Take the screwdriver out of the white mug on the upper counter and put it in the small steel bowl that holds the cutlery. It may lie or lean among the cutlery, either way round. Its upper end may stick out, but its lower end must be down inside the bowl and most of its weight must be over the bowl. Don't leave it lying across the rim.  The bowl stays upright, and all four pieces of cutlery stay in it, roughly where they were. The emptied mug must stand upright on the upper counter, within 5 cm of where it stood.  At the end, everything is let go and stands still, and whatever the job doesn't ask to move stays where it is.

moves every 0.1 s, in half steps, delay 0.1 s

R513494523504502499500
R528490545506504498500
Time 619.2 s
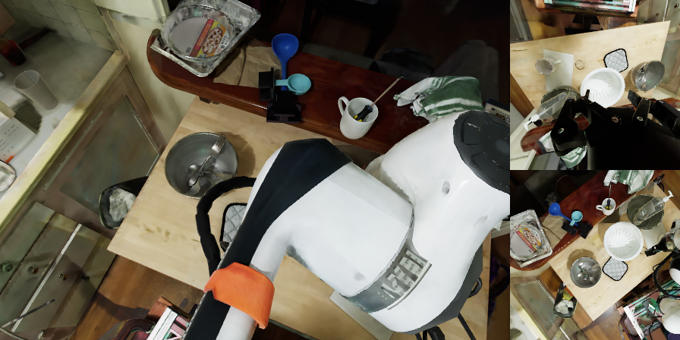C564 R533629290491599513414486549084e471564182

R542484570509506496500
R553478587510508498500
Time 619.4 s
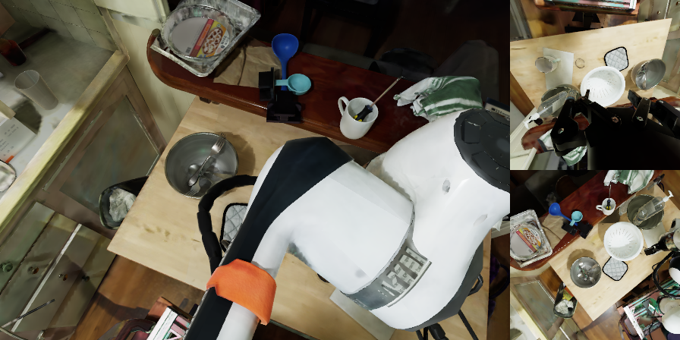C564 R535628292493599515414486550084e472563184

R556476596510508498500
R559476602511510500500
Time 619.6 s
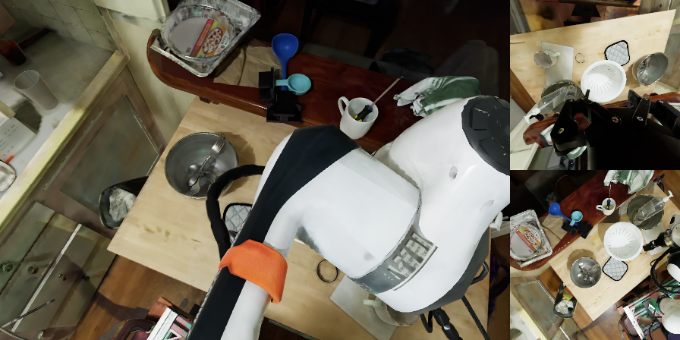C564 R539627298494598517415486551084e474562187

R559476604511510500500
R559476604513510499500
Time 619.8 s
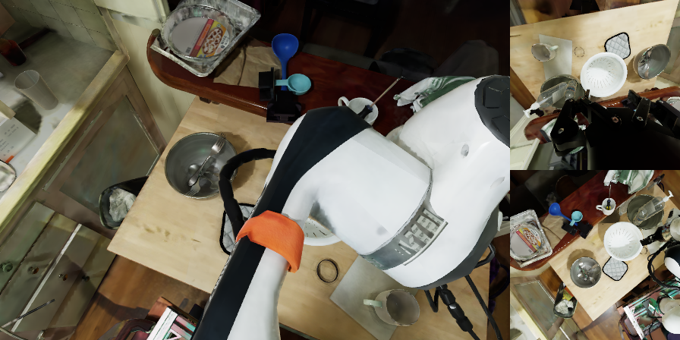C564 R543626304495598520416485552084e477561192

R546480581508508499500
R546480581508508499500
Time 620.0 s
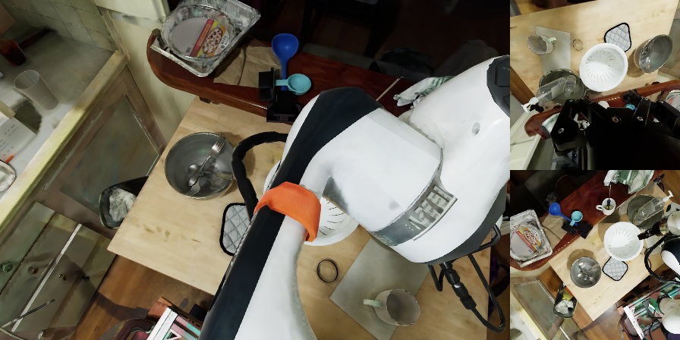C564 R547625310496597522417485553084e480560197

R548478585511508500500
R551476594513508499500
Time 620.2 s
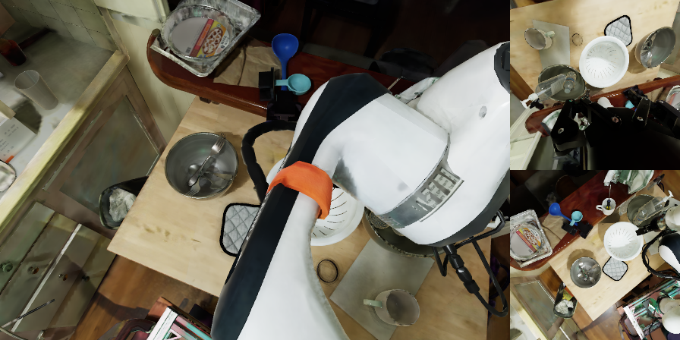C564 R550624315497597524417484554084e482560200

R543480578511508500500
R546484581510508498500
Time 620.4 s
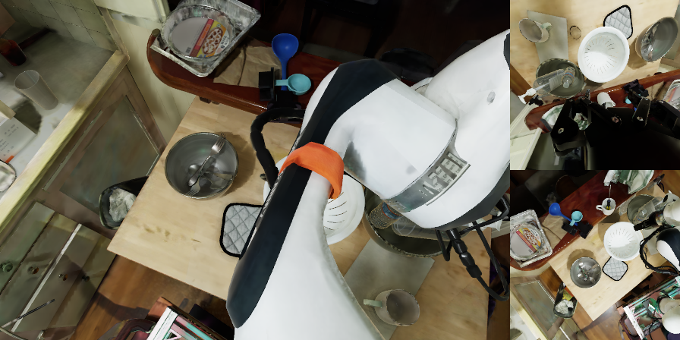C564 R553623320498596526418483555084e484560204

R548484586510508498500
R554480595513508499500
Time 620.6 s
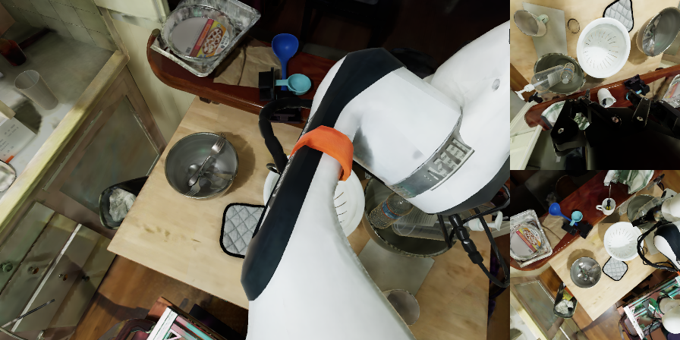C564 R556623325499596528418483555084e486560208

R544484580511508500500
R547486583511508500500
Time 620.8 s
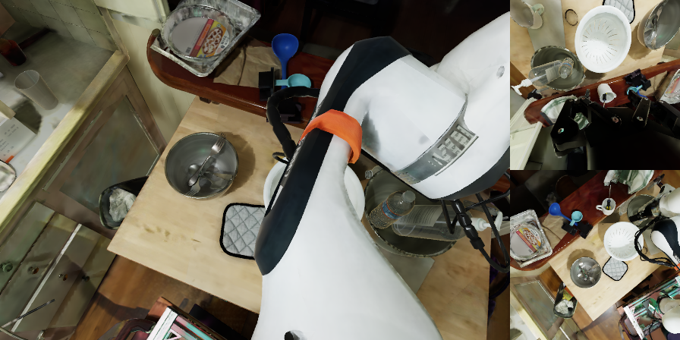C564 R559622330500595531419482556084e489560212

R550486586510508498500
R556484594512508498500
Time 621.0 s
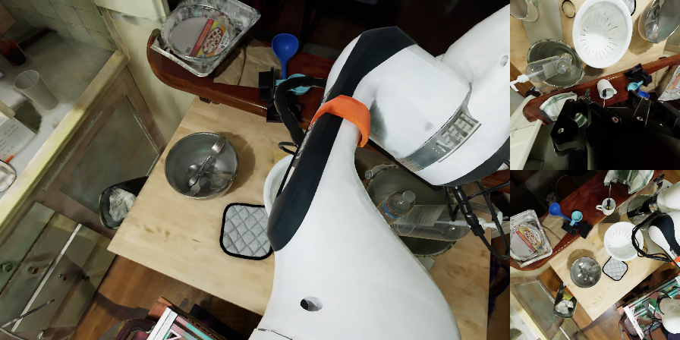C564 R562622335501595533420481557084e491561215

R545486579510508498500
R547490583511508500500
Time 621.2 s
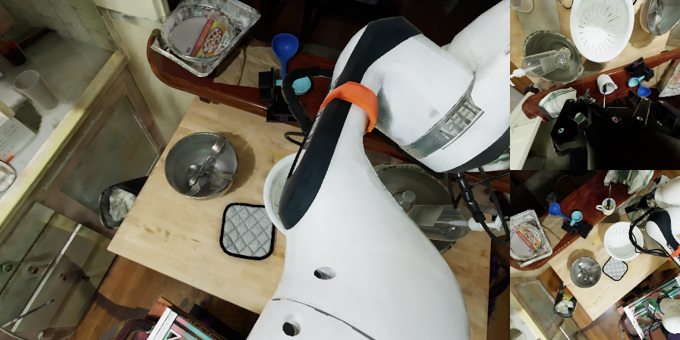C564 R565621340503594535421481558084e493562219

R549490588511508500500
R554490597513508499500
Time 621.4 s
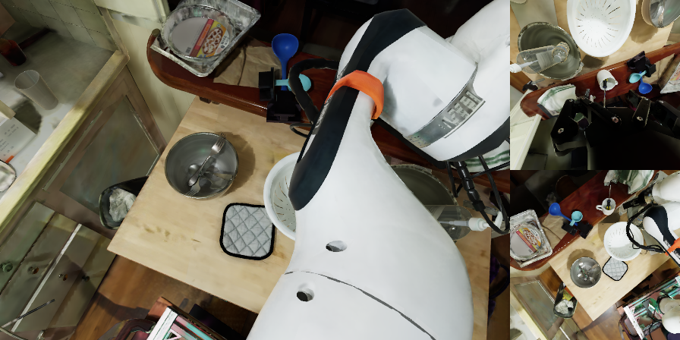C564 R568621345503593536421480558084e495563223

R546492581510508498500
R546498581510508498500
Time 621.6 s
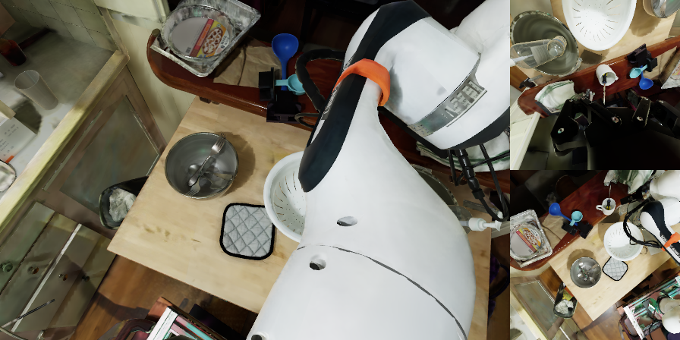C564 R571621350505592539422479559084e498564227

R543500578510508498500
R540500577510506498500
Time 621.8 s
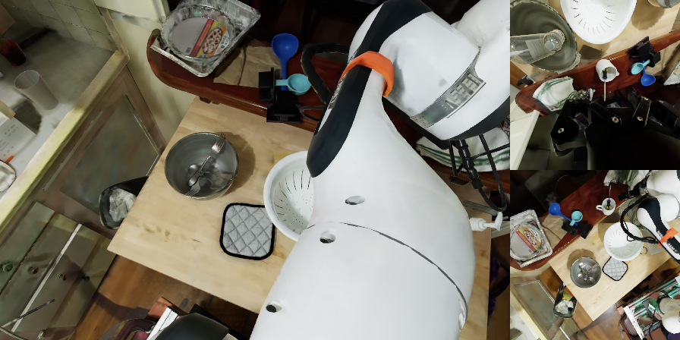C564 R574622355506591540423479560084e500566231

R537502569510506498500
R531500559508506499500
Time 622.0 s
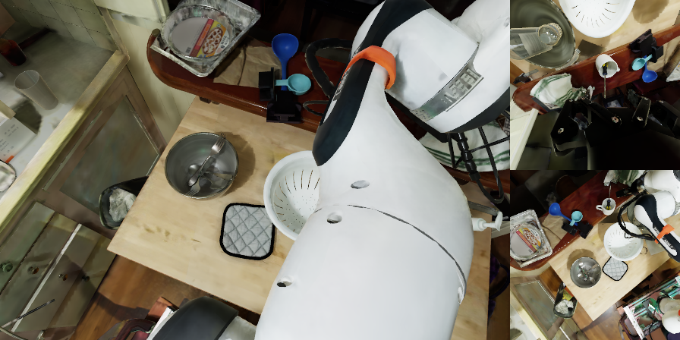C564 R576622359507591541423478560084e502567234

R526502550506506500500
R518502542506504500500
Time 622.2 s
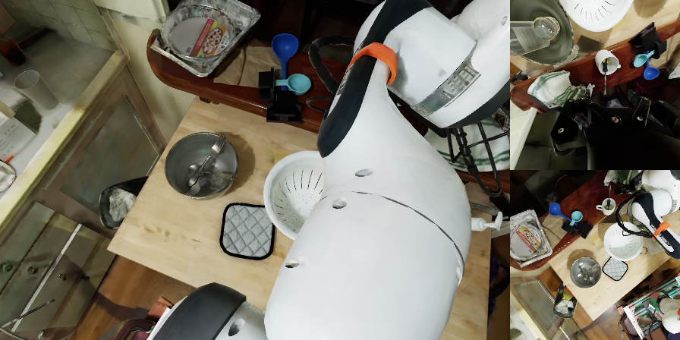C564 R578623362507590542424478561084e503569236

R514502537506504500500
R513504534506504500500
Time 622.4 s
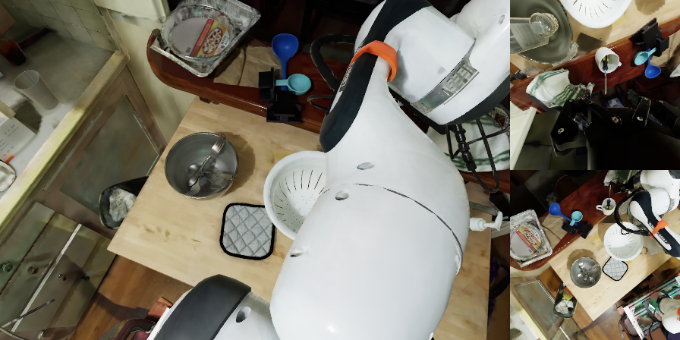C564 R579624364508590543424478561084e504569238

R512504532506504500500
R512504530506504500500
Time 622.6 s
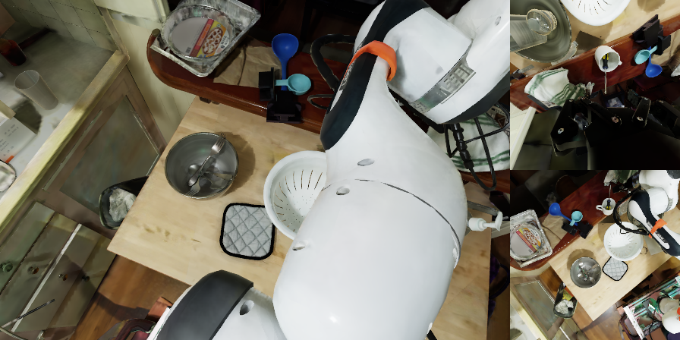C564 R580625365508590543424478561084e504570239

R512504530506504500500
R508500527507504502500
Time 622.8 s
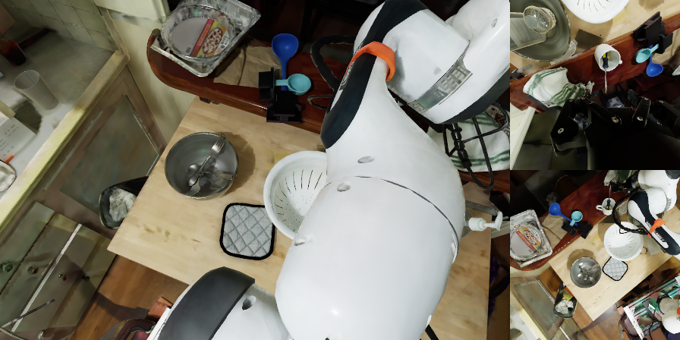C564 R580626366509590544424477561084e505570239

R506496521505502502500
R505492518
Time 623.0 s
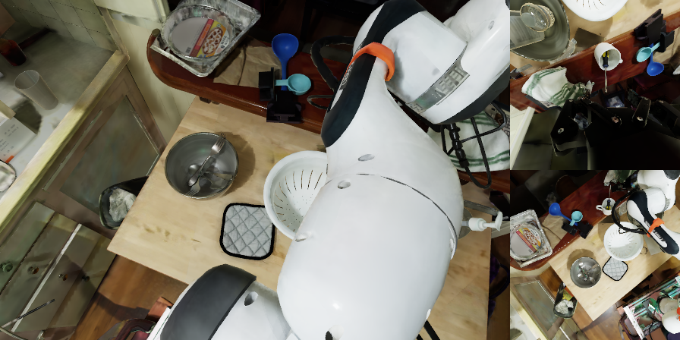C564 R580627367509589544425477562084e505571240

R506492515
R505492513
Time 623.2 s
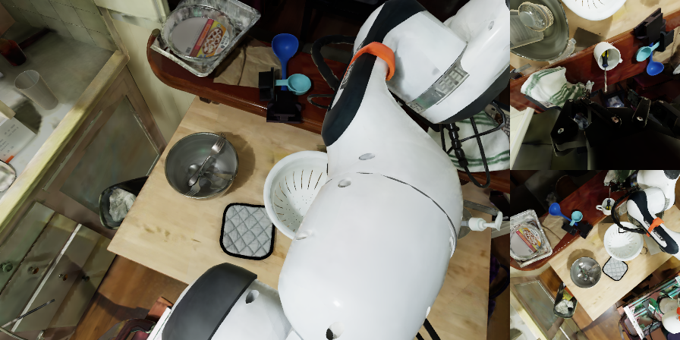C564 R580626367509589545425477561084e505571240

R504492511
R504494509
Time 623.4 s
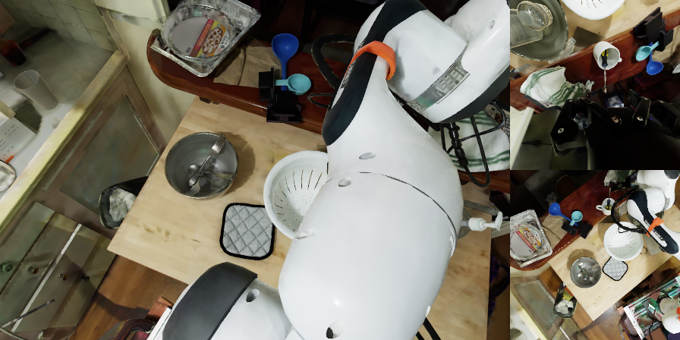C564 R580626368508589545425476561084e505571240

R505496507
R503500503
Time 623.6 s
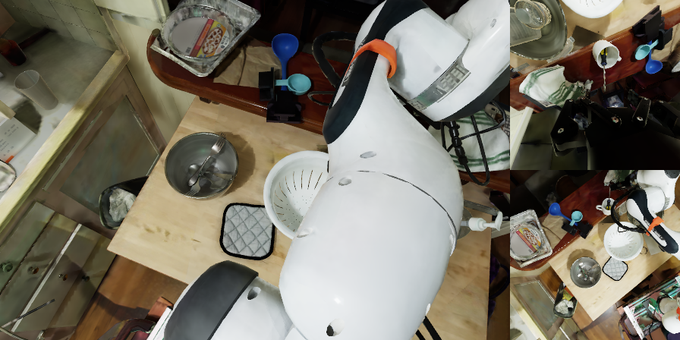C564 R581626369508589546425475561084e505571241

hold
hold
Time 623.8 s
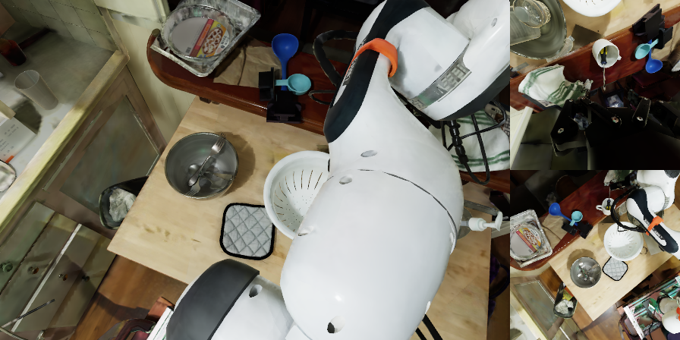C564 R581626369508588546425475561084e506572241

hold
hold
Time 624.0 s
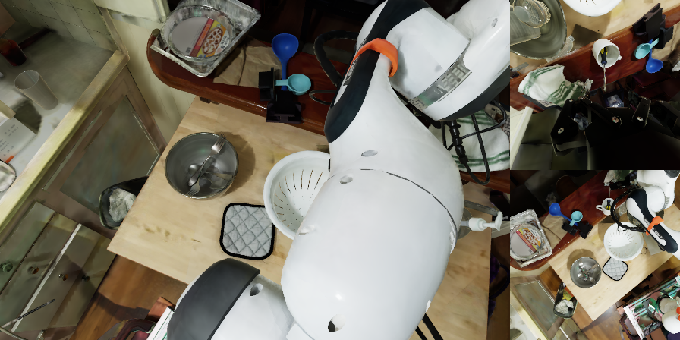C564 R581626369508589546425475561084e506572241

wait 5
R499516509500500500489
R502530521500500500489
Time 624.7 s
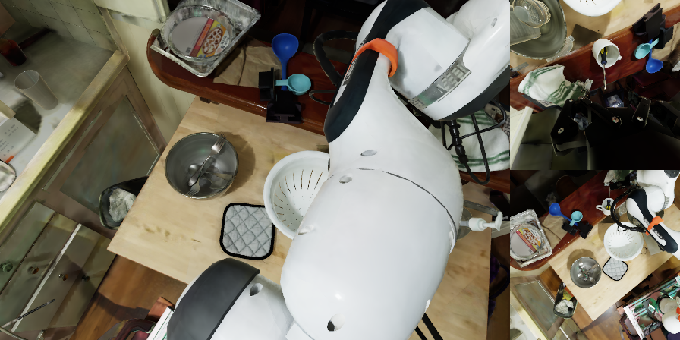C564 R581626369508589546425475561082e506572242

R505554536500502500478
R512570549502502499486
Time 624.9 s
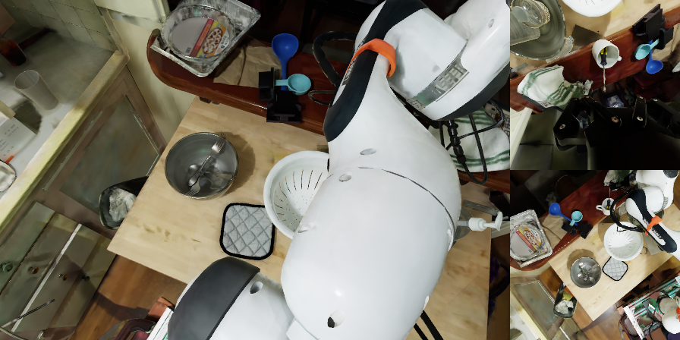C564 R581629370508589545425475561072e506573243

R515578556502502499477
R516580558504502499486
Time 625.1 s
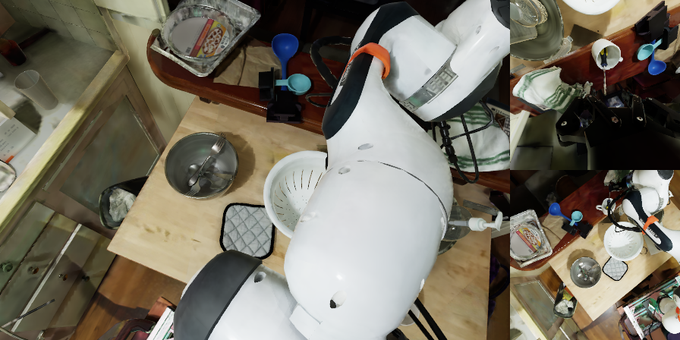C564 R581635373508589545425475562059e507575245

R516570554504502499484
R514560548504500499490
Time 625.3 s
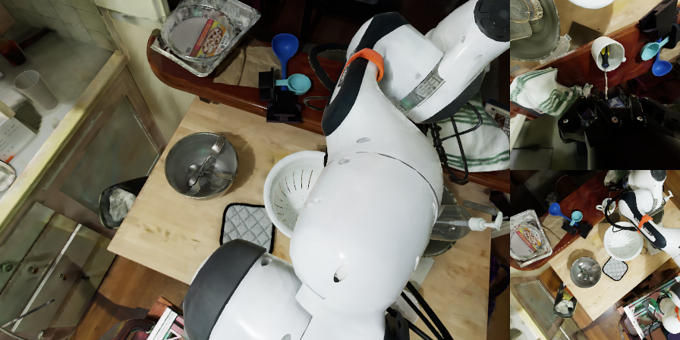C564 R582641376508589545426475562047e509577249

R513544540504500499493
R511532534
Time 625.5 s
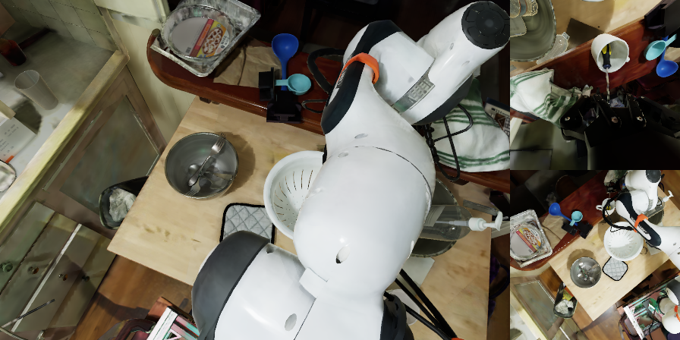C564 R582645379508589545426475562042e510579251

R509516524504500499460
R507506519504500499460
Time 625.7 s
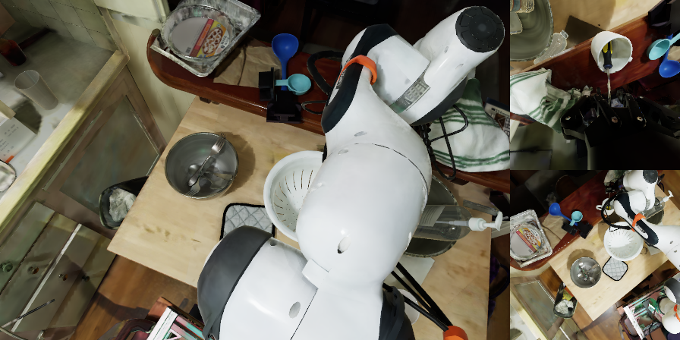C564 R583648380508589544426476562037e510581252

R505498513504500499464
R504496511504500499473
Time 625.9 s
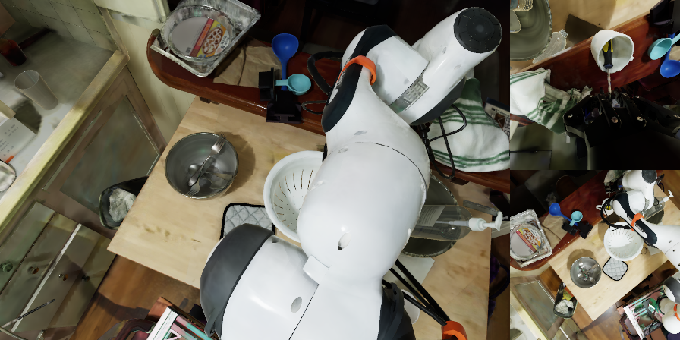C564 R583648381508589545426476562018e511581253

R504498509504500499483
R502500510504500499491
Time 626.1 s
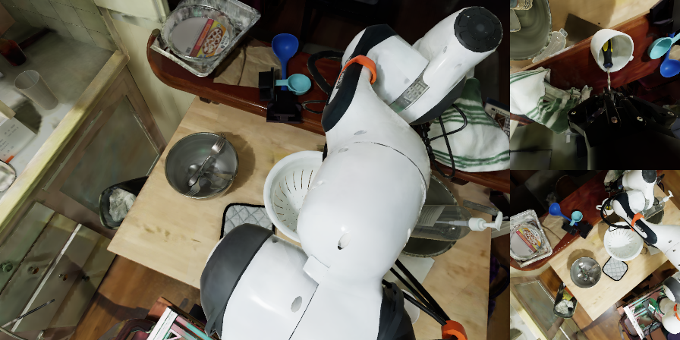C564 R583647381508589545425476562006e511581253

R503500507502500499494
R502500506502500499494
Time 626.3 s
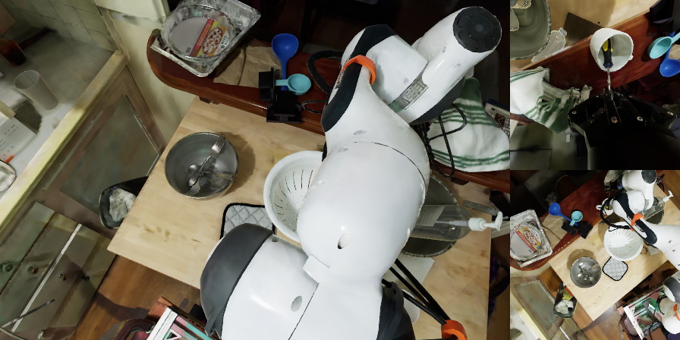C564 R583647381508589545425475562006e511581253

R503500503502500499494
R503500503
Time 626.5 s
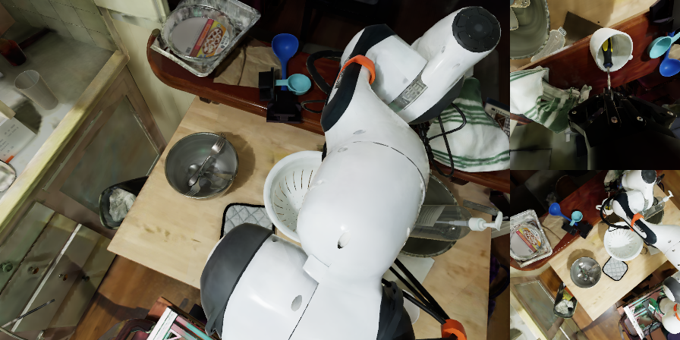C564 R583647382508589546425475562006e511581253

hold
hold
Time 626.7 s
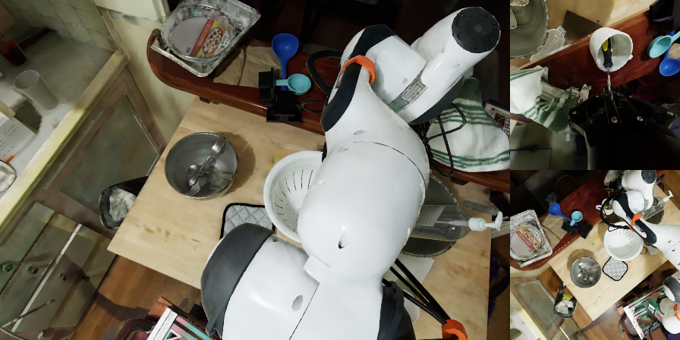C564 R583647382508588546425475562006e511581253

hold
R501496497
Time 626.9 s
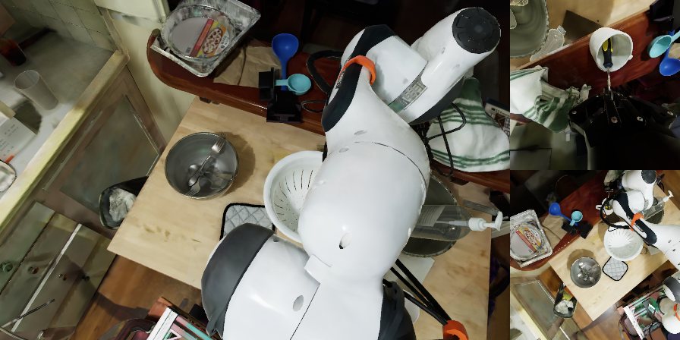C564 R583647382508588546425475562006e511582253

R500490496
R500478496
R500466496
R498440494
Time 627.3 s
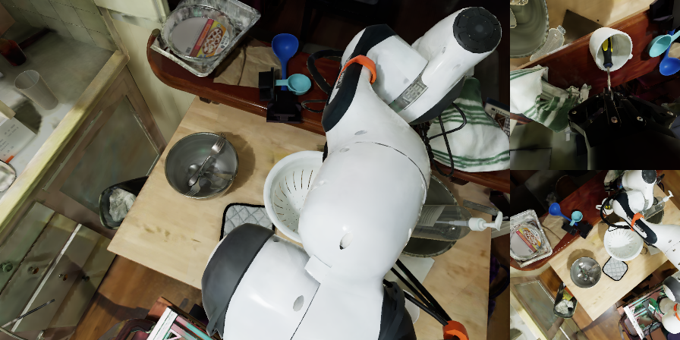C564 R584646383509588547425475562006e511582253

R497422493
R496396489
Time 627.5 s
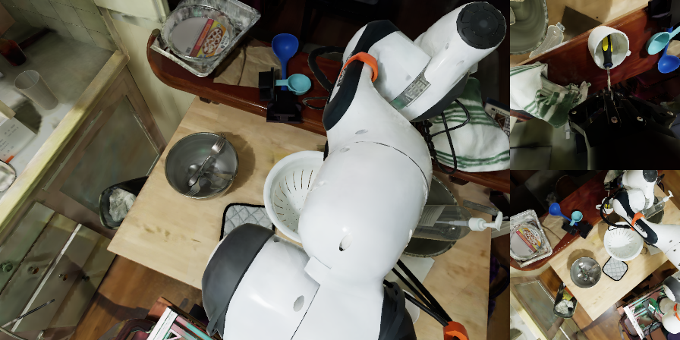C564 R584642384509587548425474561006e511581253

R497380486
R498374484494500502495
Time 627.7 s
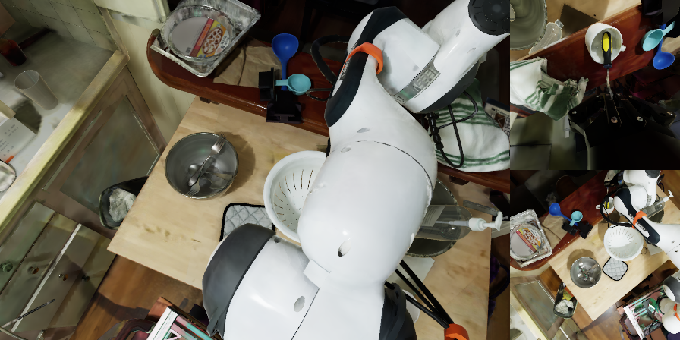C564 R584634384509587549425473561000e511581253

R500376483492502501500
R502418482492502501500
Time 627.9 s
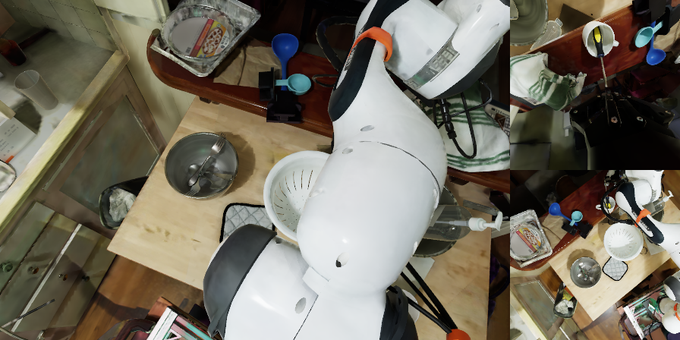C564 R584624384508587549425473560000e512581253

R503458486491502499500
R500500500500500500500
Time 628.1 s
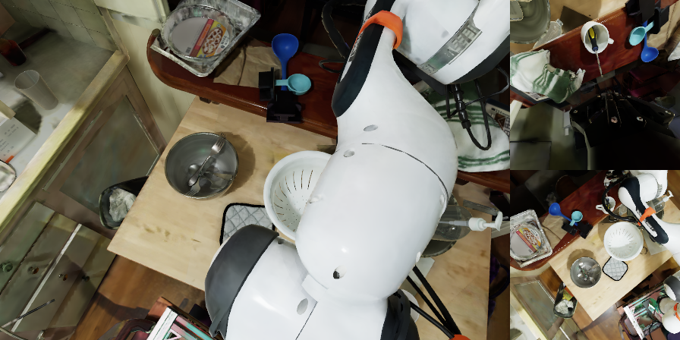C564 R583617383508587549425472560000e512581253

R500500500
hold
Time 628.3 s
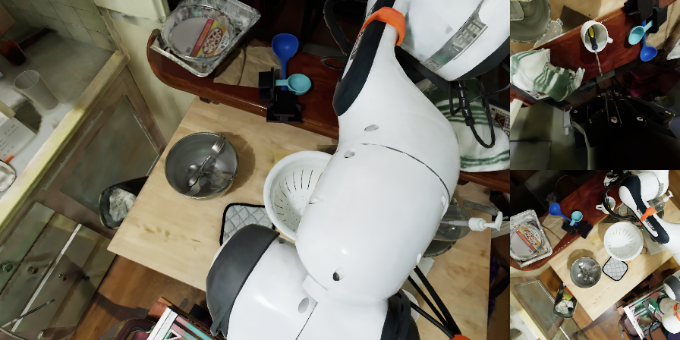C564 R584618384508586550425472560000e512582253

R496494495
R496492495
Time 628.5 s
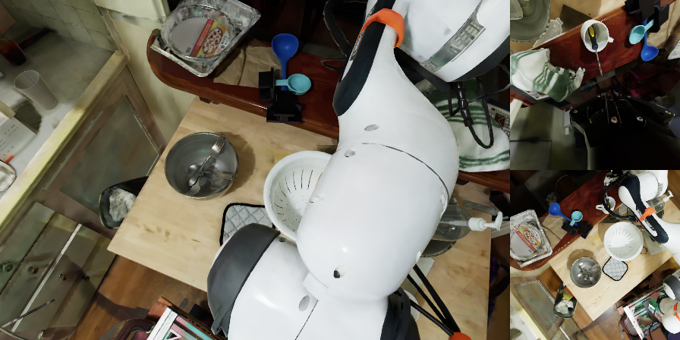C564 R584618384508586550425472560000e512582253

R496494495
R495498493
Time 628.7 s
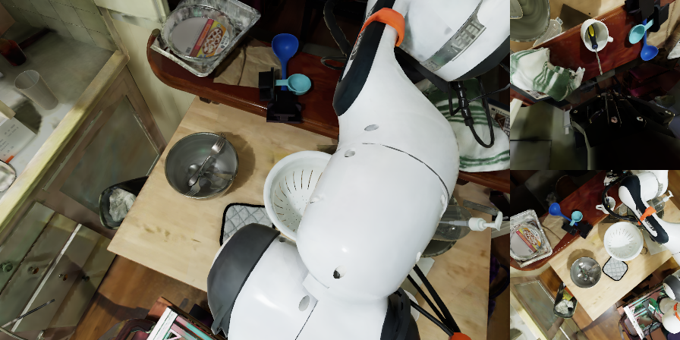C564 R584617384508586550425472560000e512582253

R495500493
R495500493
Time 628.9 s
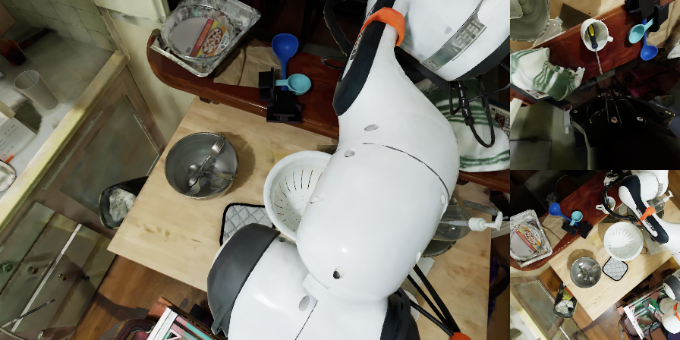C564 R584617384508586550425472560000e512582253

R495500493
R490510491497498499540
R484520487496498495540
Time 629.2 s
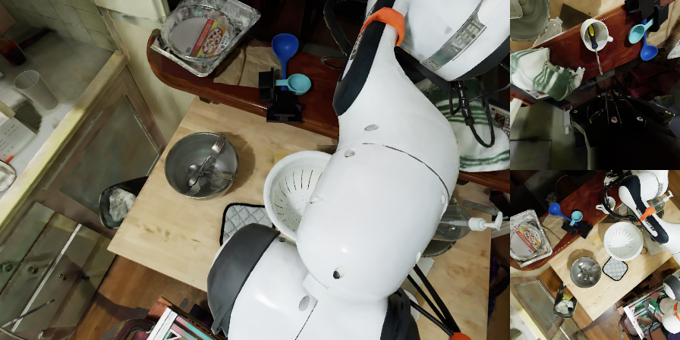C564 R584617384508586550425472560003e512582253

R478538483496496489540
R474552482495496482540
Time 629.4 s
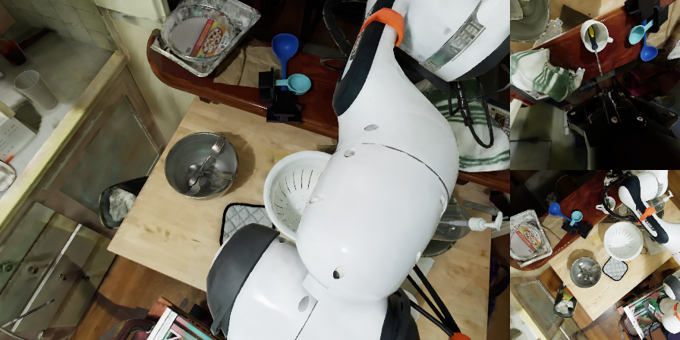C564 R583619384508587549425473560021e511581252

R476570481493494477530
R476582481492492473521
